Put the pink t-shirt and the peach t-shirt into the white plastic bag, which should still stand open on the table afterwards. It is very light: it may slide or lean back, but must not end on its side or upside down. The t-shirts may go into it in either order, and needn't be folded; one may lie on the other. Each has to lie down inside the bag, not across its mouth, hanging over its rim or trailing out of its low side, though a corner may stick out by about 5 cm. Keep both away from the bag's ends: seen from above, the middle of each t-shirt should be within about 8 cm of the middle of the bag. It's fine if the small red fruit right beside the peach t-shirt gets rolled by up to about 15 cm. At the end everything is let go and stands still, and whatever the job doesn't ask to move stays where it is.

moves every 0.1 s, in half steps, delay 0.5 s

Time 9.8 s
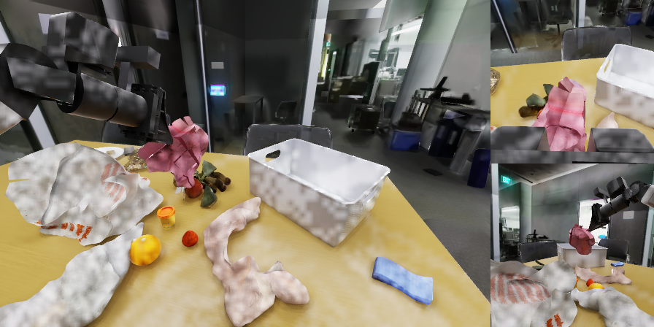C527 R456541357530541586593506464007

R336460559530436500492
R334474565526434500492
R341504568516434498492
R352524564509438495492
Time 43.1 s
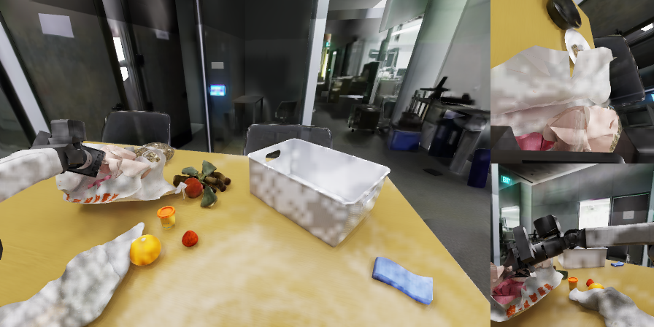C527 R377579405448540575530426561035

R533394375487526510515
R528382356481538514512
R519392341469548517519
R507410334460554518511
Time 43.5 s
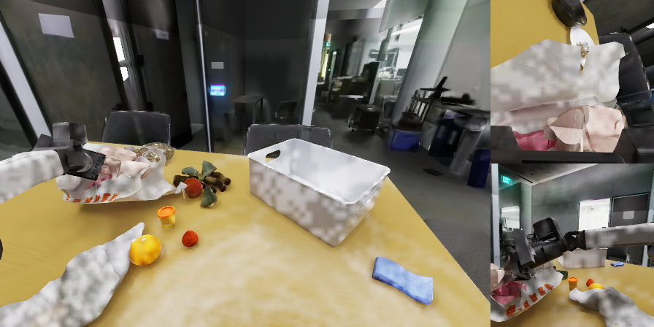C527 R377582404448543574529428563035

R510428352460554518515
R519444367463552515507
R530468398469544511508
R533482423477534508500
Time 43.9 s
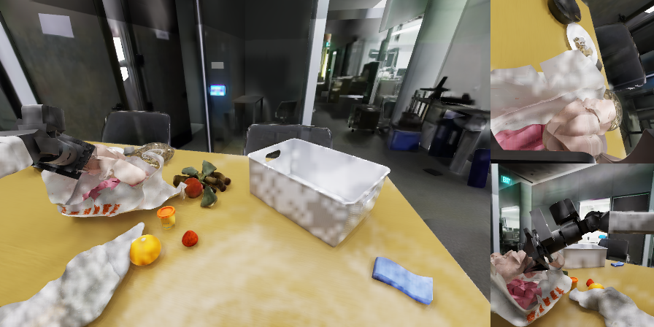C527 R381568387456547576538432563054

R529494451485524505500
R521500470490516502500
R515492480497510503500
R509484489502506505500
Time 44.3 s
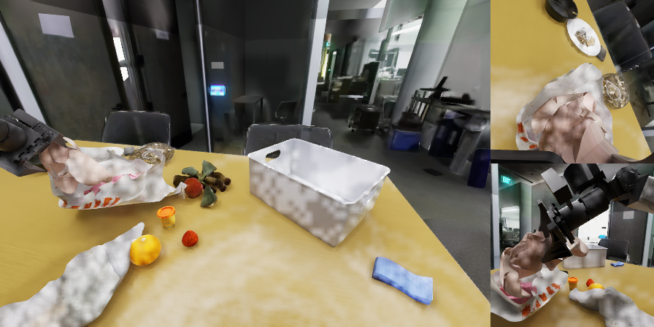C527 R377556368467556576554446564072

R505482493504504506500
R504482495504504506500
R502482494505504504500
R502482494505502504500
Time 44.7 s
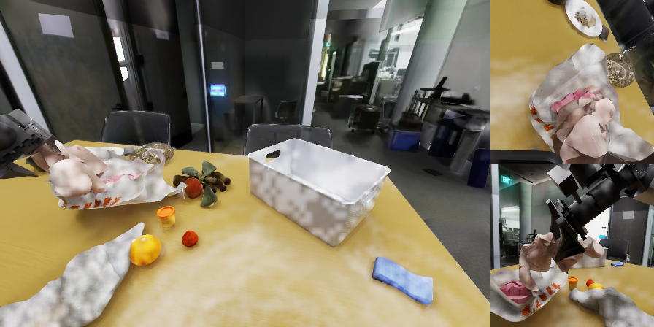C527 R381556361475563573561452563072

R502486494
R502488496
R502492496
hold
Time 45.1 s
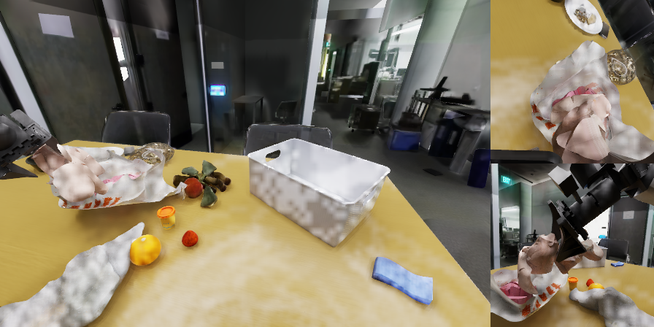C527 R381556361476564573563453562072

hold
R497504503
R497506503
R497508503
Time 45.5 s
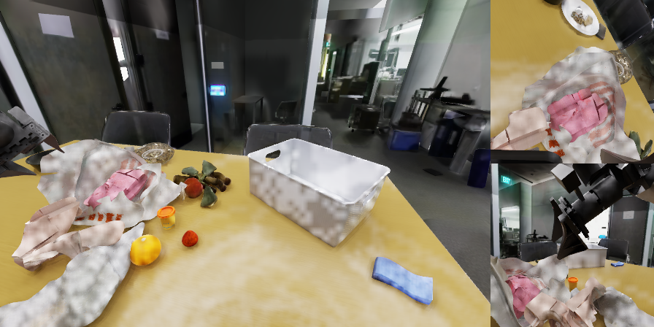C527 R382554360476562574564453561072

R497508501
R499508502
R499508502
R500506500
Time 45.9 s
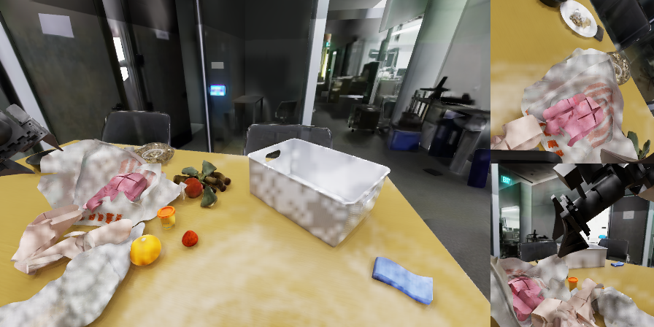C527 R382553360475561575564452560072

R500506500
R500506500
hold
hold
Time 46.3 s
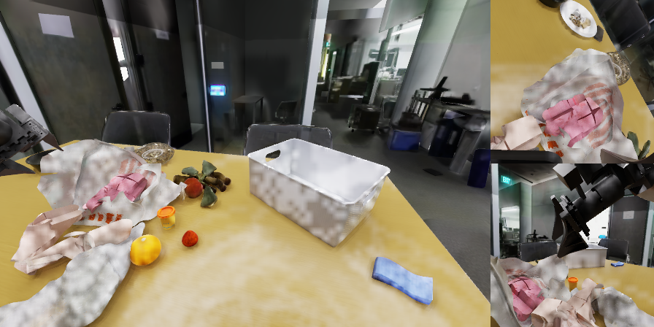C527 R382553360475561575564452560072

hold
R499504497500496496500
R496508494499492493500
R494520482497480486500
R492526473497468477500
